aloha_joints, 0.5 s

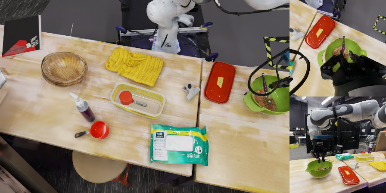R joints 24 26 20 -82 1 89 30, 436 411 122, -34 -8 -94, -23 97 0, 33. Camera 835 -153 821, -46 1 -89, 3 100 0
[0.420, 0.450, 0.347, -1.425, 0.015, 1.547, 0.521, 0.37]

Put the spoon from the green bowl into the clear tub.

[0.427, 0.457, 0.342, -1.419, 0.013, 1.553, 0.514, 0.38]
